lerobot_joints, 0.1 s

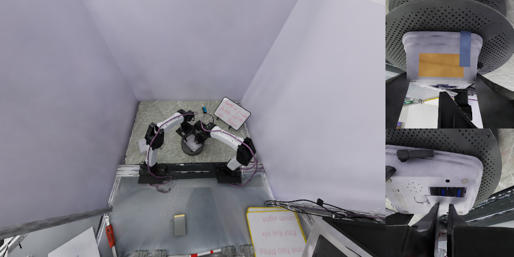R joints 47 91 70 -58 1 94, 200 -44 129, 15 14 -98, -71 -67 -21, 11. L joints -39 117 100 -76 12 -83, 248 13 121, -16 -14 -98, 68 -73 -1, 84. Camera -160 12 972, 50 -3 -87, 1 -100 3
{"right_j1.pos": 46.9, "right_j2.pos": 90.6, "right_j3.pos": 70.5, "right_j4.pos": -58.0, "right_j5.pos": 1.0, "right_j6.pos": 93.7, "right_grip.pos": 11, "left_j1.pos": -39.2, "left_j2.pos": 116.9, "left_j3.pos": 100.0, "left_j4.pos": -75.7, "left_j5.pos": 11.8, "left_j6.pos": -82.6, "left_grip.pos": 87}

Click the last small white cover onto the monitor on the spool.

{"right_j1.pos": 46.9, "right_j2.pos": 93.8, "right_j3.pos": 69.6, "right_j4.pos": -57.9, "right_j5.pos": 2.0, "right_j6.pos": 94.0, "right_grip.pos": 11, "left_j1.pos": -39.2, "left_j2.pos": 119.9, "left_j3.pos": 98.7, "left_j4.pos": -75.3, "left_j5.pos": 8.3, "left_j6.pos": -82.9, "left_grip.pos": 44}
